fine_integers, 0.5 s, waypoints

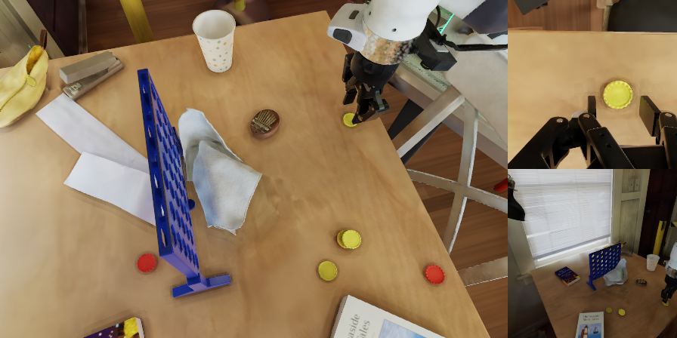R 292 -78 35, 1 0 -100, 47 88 0, 47. Camera 714 81 587, -30 -32 -90, -73 68 -1
29233,-7784,3480,7668,30405,-1,4724

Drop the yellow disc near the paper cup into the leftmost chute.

29732,-7646,1498,7968,30416,50,4653
